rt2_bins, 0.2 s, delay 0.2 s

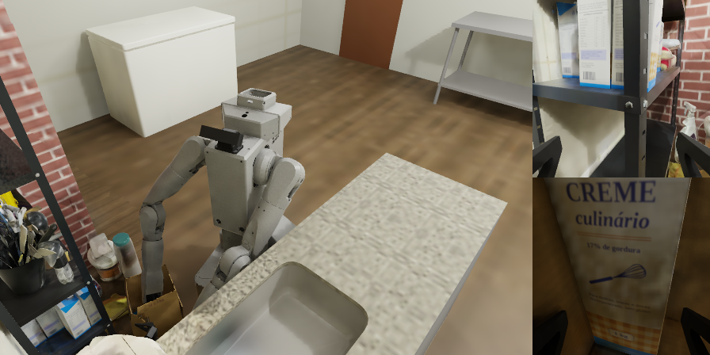R 303 -329 -390, -35 9 -93, 68 -66 -32, 89. L 638 -197 -8, 14 -97 21, -99 -15 -1, 89. Base. Camera 1120 632 1402, -72 -33 -61, -42 91 0

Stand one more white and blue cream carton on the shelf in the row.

0 129 129 122 128 128 127 0 128 128 128 128 128 128 3 128 128 128
